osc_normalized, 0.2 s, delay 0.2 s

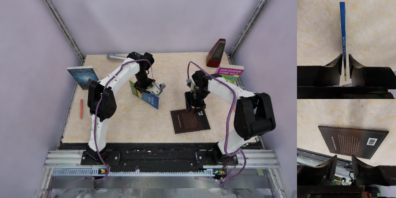R 242 -196 78, -3 22 -97, 8 -97 -23, 44. L 356 77 125, -14 -21 -97, -82 57 0, 19. Camera -108 20 863, 48 3 -87, 0 -100 -4

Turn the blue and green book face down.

[0.000, 0.000, 0.000, 0.000, 0.000, 0.000, 0.00, 0.001, -0.004, 0.000, -0.005, 0.003, 0.002, 1.00]
